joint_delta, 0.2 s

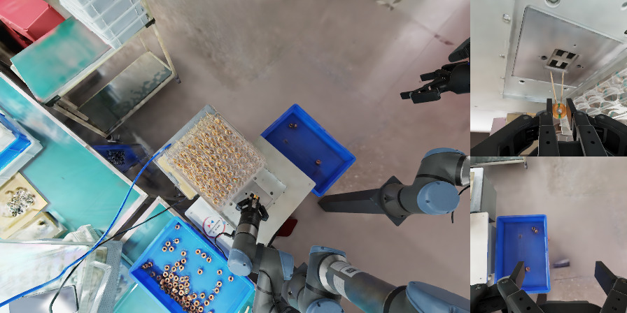R joints -71 -55 -112 -77 81 15, 376 -348 438, 45 -1 -89, 1 -100 2, 88. L joints -53 -87 -147 -43 47 -79, 416 207 101, 34 -60 -72, 88 48 2, 20. Camera 449 301 1020, 17 -16 -97, -64 -77 1

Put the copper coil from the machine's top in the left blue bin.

L515418486578489509480
